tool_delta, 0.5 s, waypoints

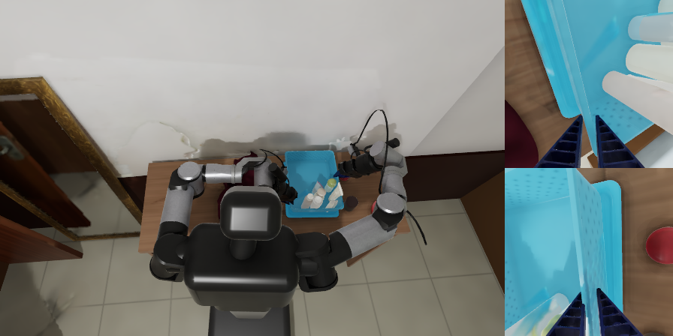R 383 1173 623, -45 86 24, 89 46 1, 14. L 167 1179 493, 47 88 2, 87 -46 -17, 16. Camera 1263, 0 87 49, 100 0 0

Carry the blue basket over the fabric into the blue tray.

R497503506501498502486 L502498503500498500484
